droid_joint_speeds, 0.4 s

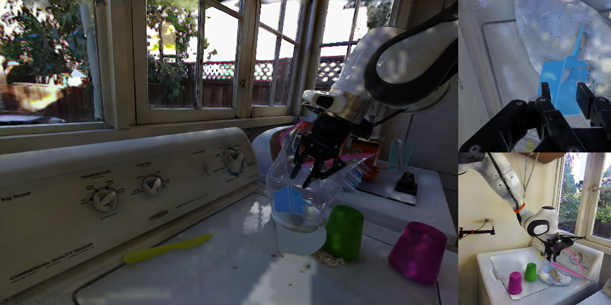R joints 29 23 -10 -114 19 156 -95, 649 236 109, 29 19 -94, -94 -13 -31, 35. Camera 342 686 301, 78 -57 -26, -58 -81 7

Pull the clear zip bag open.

[-0.02, 0.09, 0.03, 0.04, 0.03, 0.06, -0.01, 0.59]
